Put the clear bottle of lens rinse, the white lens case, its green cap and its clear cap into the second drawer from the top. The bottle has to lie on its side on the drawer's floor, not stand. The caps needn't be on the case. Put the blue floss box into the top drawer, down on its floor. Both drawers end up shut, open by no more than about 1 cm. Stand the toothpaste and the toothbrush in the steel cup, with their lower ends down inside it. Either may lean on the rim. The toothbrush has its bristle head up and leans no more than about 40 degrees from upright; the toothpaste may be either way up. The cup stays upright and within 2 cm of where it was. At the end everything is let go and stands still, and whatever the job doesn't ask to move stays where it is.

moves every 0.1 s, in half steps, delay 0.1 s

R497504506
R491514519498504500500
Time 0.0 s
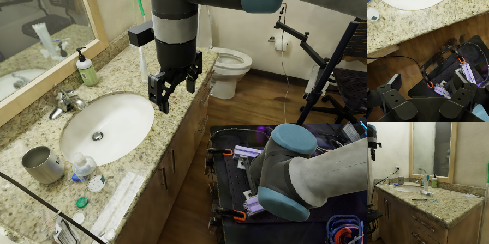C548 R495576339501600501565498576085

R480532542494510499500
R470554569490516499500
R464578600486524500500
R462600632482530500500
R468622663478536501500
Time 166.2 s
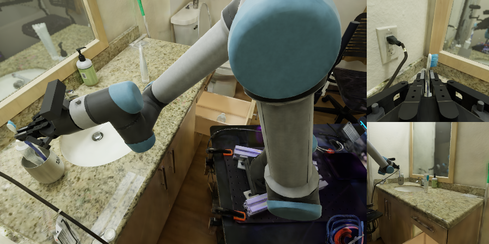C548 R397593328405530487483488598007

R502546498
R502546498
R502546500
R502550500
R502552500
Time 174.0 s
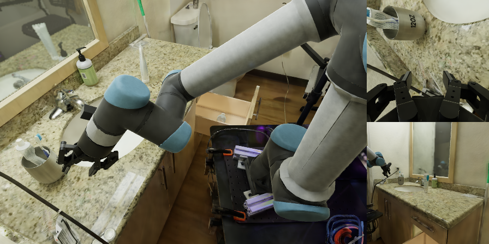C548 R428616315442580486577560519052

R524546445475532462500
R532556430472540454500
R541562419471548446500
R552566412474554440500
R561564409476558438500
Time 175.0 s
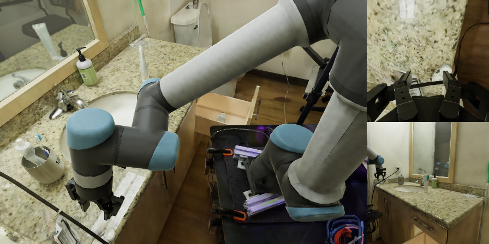C548 R442632294480597485594514468052

R544522462502530470500
R528514476501520480500
R514508486502512488500
R507506493501506494500
R503504496
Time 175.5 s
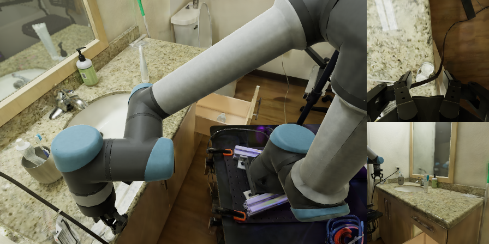C548 R449635288492599488589501454052

hold
hold
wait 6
R498510500500502500500
R498522498500504500500
R497534495500508500500
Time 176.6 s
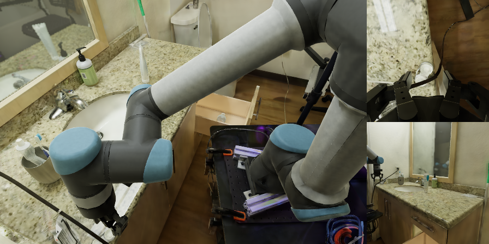C548 R449636288493599488588500453052

R499538496500508500500
R499542494500506500500
R499546494
R499548494500504500500
R499546494
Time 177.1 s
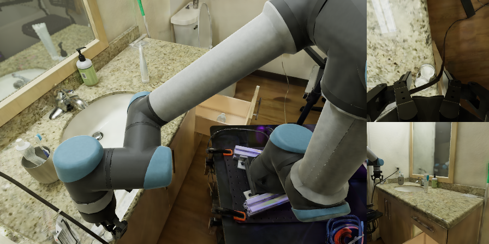C548 R448641287493599488587500450052

R501538496
R503532496
R502522498
R502514498
R502510500500500498460
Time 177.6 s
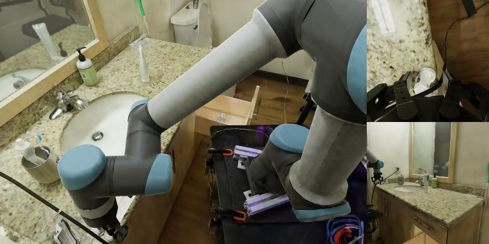C548 R448646286492599488586500449052

R504506501500500498460
R504504501500500498460
hold
R502502500500500500460
R500500500500500500473
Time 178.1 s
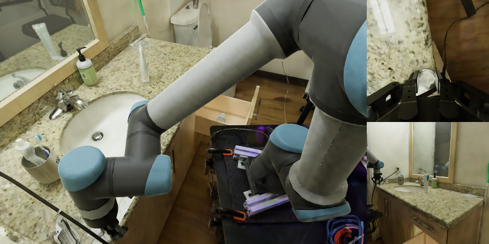C548 R448647286493599488586500449026

R502500500500500500475
R502500500500500500475
R502500500500500500475
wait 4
R503498510
R505496523
R506494533
R506492541
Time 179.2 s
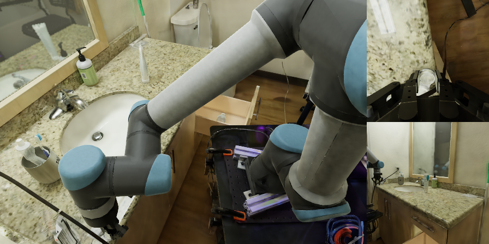C548 R448646287493599488586500449025

R505492535
R508486533
R510480534
R510474534
R511472536
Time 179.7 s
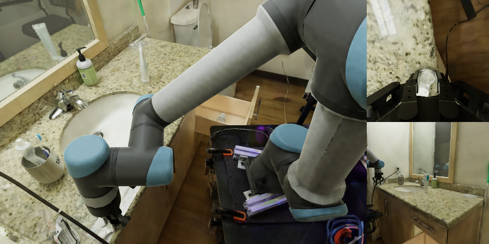C548 R449645292493599489586500449025

R510466530
R509460525
R507456519
R506454515
R503462510
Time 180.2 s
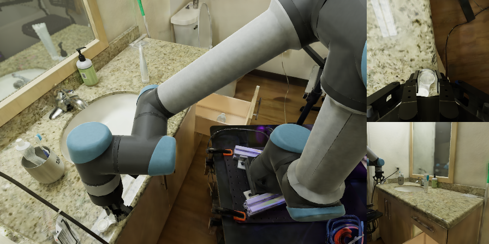C548 R450641296494599489586500449025

R501472506
R499482504
R500488502
R498490502
R498492502
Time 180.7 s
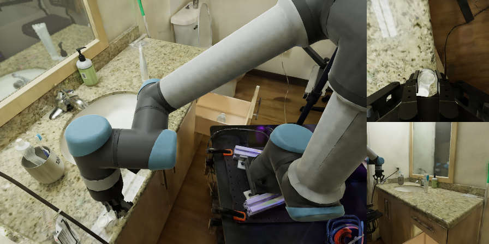C548 R451637297494599489586500449025

R498494502
R498496502
hold
hold
hold
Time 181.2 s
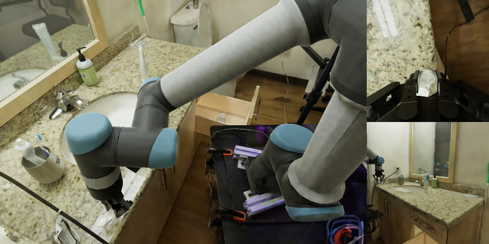C548 R451636298493599488586500449025

hold
R499502506
R498502526498504498490
R496504556497510495490
R497506593495518493490
R502510632493524489490
R509512669492532487490
R521514703488538484490
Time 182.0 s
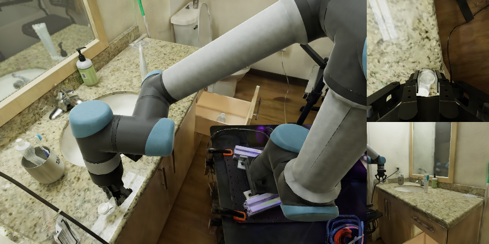C548 R450637308494599487583497444025

R537516731484544482490
R556516752482550483490
R552514697484540486490
R567512705482544487490
R586510712479548489490
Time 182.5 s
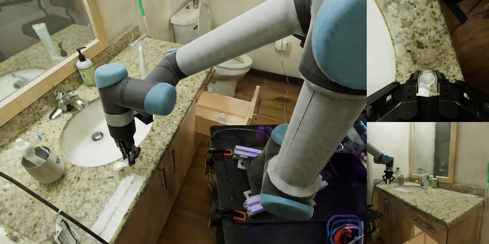C548 R454638341499598481568487428025

R612510729475556489490
R596508683479546491490
R616508685477550493490
R634506684474554496490
R658504691470562500490
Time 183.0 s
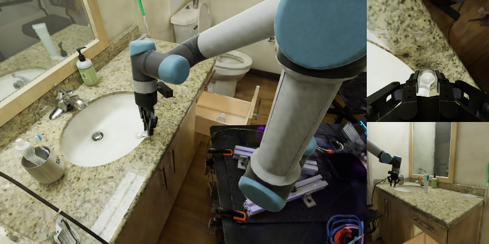C548 R468639371497596471547475415025

R631502647476550501490
R646500643473554502490
R655498634473556504490
R674496633473560508490
R687494626472564512490
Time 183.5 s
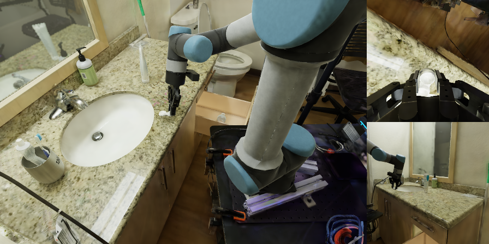C548 R489639396486591460522464409025

R688492613474566515490
R683490596475564517490
R673490578477562517490
R657490560481556518490
R637490545486550516490
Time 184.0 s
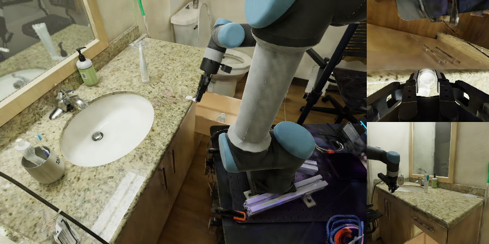C548 R516637414466584457495453412025

R616490534488542514490
R592492523490534513490
R565496513493524509490
R542498506495516507490
R522500501497508504490
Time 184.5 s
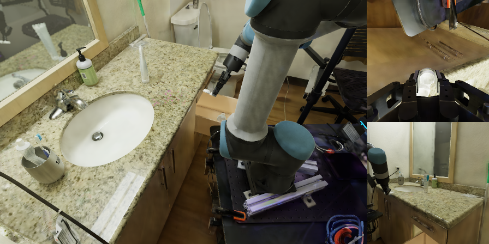C548 R533636420451578461480447418025

R510502497
R505502497
R501502496
R499502496
R499502496
